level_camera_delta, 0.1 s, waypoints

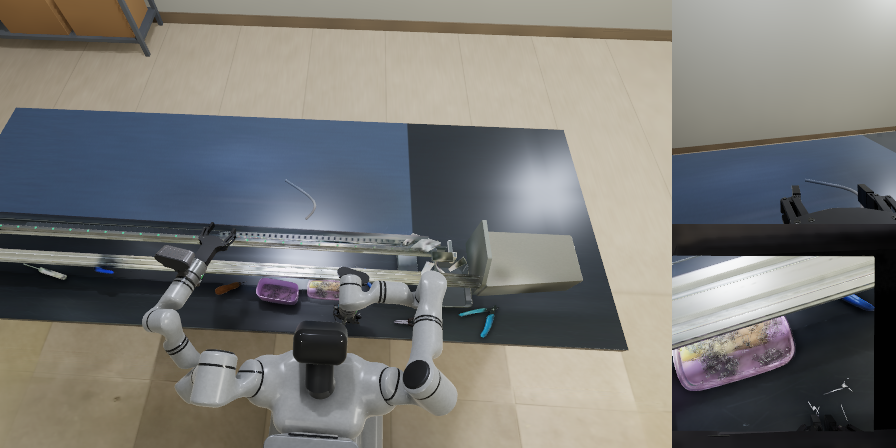R 43 1302 324, 0 100 1, 94 0 -34, 8. L -345 1056 540, 28 27 92, 96 -2 -29, 66. Camera 1325, 0 88 47, 100 0 0

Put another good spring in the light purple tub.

R498503499500501500501
